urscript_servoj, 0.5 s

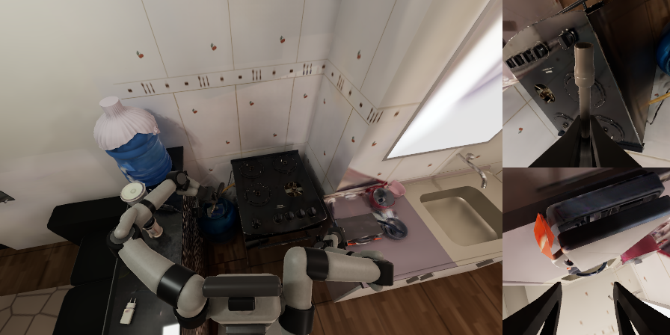R joints -32 78 -78 -110 -45 65 -35, 321 -498 47, 32 -71 -63, 93 11 34, 44. L joints -80 55 -72 -88 -65 -63 1, 432 149 263, 9 -48 -87, 29 85 -44, 7. Camera -104 -34 1159, 63 1 -77, -2 -100 -3
servoj([-0.5659, 1.3580, -1.3597, -1.9257, -0.7777, 1.1424, -0.6081]) # right
rq_move(131) # right
servoj([-1.3894, 0.9666, -1.2557, -1.5441, -1.1283, -1.0956, 0.0173]) # left
rq_move(236) # left

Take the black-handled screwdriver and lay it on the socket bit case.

rq_move(129) # right
servoj([-1.3269, 0.9194, -1.1468, -1.5169, -1.1528, -1.1568, 0.0210]) # left
rq_move(255) # left
